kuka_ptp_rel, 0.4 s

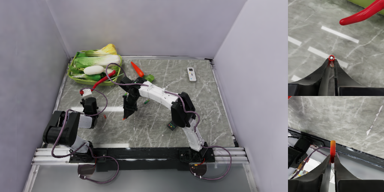R joints 52 126 110 -65 -22 54, 204 103 110, -19 37 -91, -3 -93 -38, 9. L joints -6 86 15 44 -30 -11, 327 351 37, 82 42 -39, 44 -90 -5, 9. Camera -181 20 953, 52 -3 -85, -1 -100 2

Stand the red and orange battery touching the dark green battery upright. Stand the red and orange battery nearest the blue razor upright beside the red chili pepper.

R: PTP_REL {A1 4.32, A2 11.36, A3 18.05, A4 -14.60, A5 5.84, A6 12.66}
R: GRIP(0.0)
L: PTP_REL {A1 0.07, A2 8.27, A3 -1.21, A4 9.45, A5 0.18, A6 -0.06}
L: GRIP(0.0)
